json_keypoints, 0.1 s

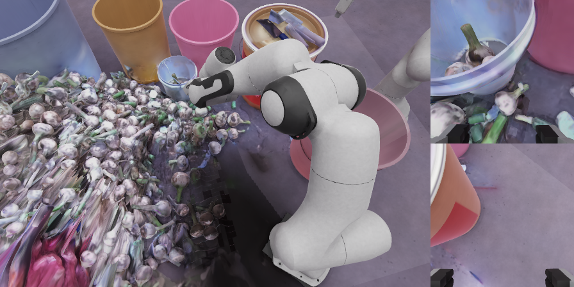R 337 -376 357, 11 -2 -99, 4 -100 3, 78. L 648 101 112, 43 -1 -90, -28 -95 -13, 56. Camera 189 563 900, 28 -33 -90, -77 -63 -1
{"right": {"points": [323.9, -372.8, 476.7, 335.3, -326.7, 356.1, 339.3, -424.6, 358.8]}, "left": {"points": [596.5, 102.0, 220.6, 637.3, 64.7, 107.5, 659.0, 136.9, 117.0]}}

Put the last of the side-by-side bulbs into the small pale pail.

{"left": {"points": [599.5, 99.4, 216.6, 639.9, 62.1, 103.1, 661.8, 136.2, 113.3]}}
